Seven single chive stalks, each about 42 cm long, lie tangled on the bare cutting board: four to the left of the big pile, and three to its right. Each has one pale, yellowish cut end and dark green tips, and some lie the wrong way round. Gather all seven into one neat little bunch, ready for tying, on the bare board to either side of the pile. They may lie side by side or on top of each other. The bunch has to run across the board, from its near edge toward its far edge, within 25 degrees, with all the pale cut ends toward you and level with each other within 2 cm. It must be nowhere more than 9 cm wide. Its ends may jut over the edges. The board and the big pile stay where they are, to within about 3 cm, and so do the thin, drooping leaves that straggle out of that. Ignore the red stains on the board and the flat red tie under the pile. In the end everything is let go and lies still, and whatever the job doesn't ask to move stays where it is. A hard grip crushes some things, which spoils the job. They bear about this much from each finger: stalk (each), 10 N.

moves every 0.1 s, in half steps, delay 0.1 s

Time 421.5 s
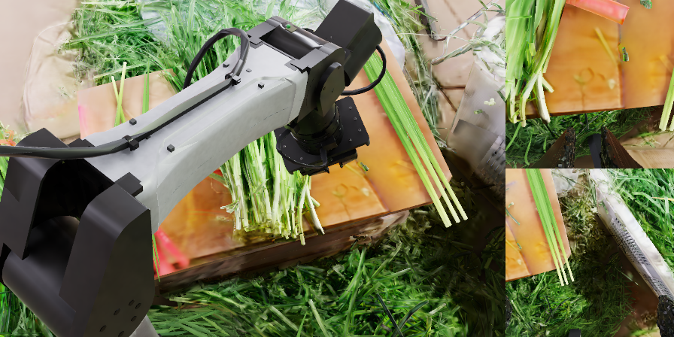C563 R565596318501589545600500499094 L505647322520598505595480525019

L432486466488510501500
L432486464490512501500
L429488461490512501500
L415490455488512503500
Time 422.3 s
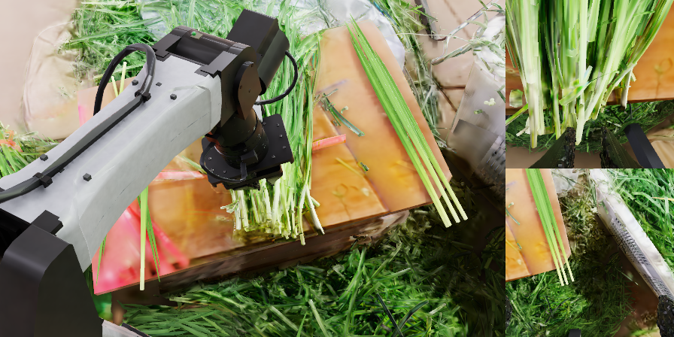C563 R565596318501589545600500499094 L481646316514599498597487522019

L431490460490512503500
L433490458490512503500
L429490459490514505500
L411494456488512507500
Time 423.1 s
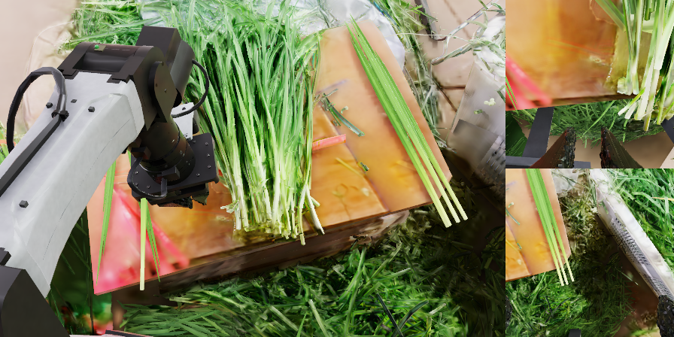C563 R565596318501589545600500499094 L459646309509599493598492518019

L429498459490512507500
L437512460490514505500
L437524460490516505500
L431534460490512505500
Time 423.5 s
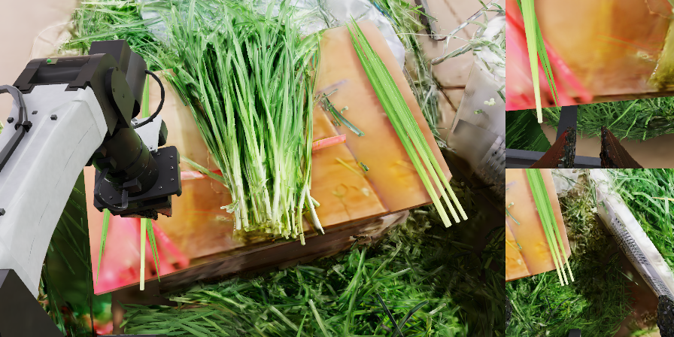C563 R565596318501589545600500499094 L447648305506599488599496515019

L446524475496512504500
L463526490502512504500
L476530500504512502500
L480534499504508502500
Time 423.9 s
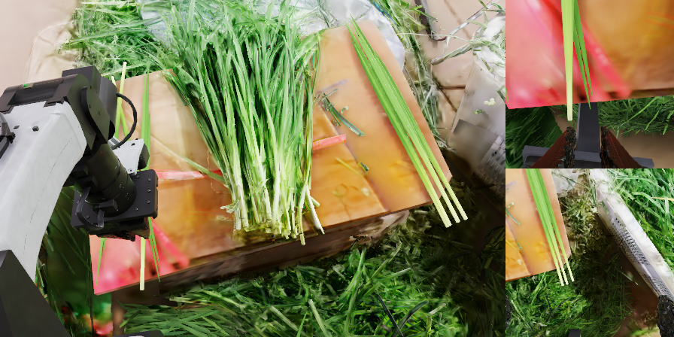C563 R565596318501589545600500499094 L440653300503599484599499512019

L480528503504506500500
L482524503
L486520505
L490522501
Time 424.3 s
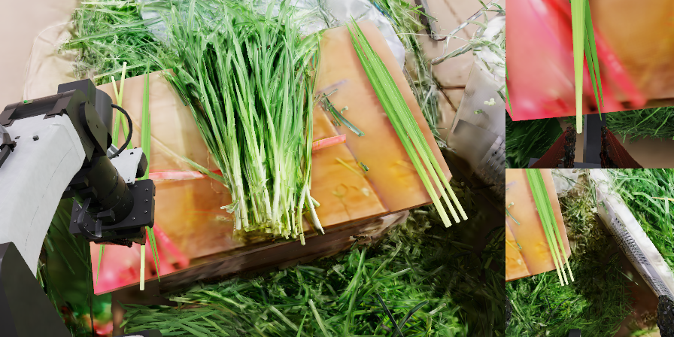C563 R565596318501589545600500499094 L438657300502599486599499511019

L490522501
L490524499
L488522499
L492516499
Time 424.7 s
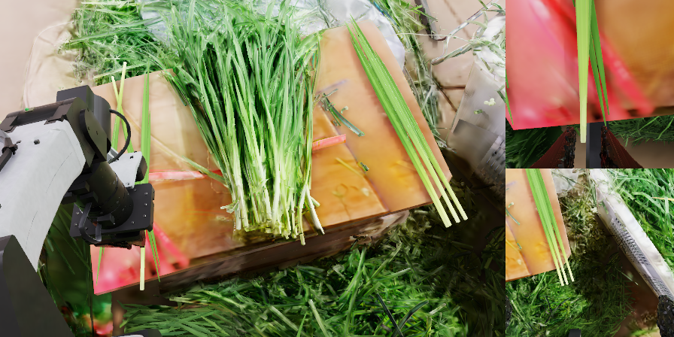C563 R565596318501589545600500499094 L437660300502599487600499510019

L494512500
L496508500
L496508498
L498506496
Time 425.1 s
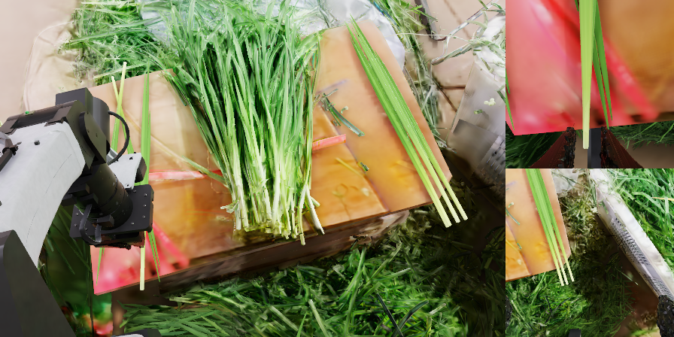C563 R565596318501589545600500499094 L437660301502599488600500510019

L498506496
L498506496
L500504498
hold
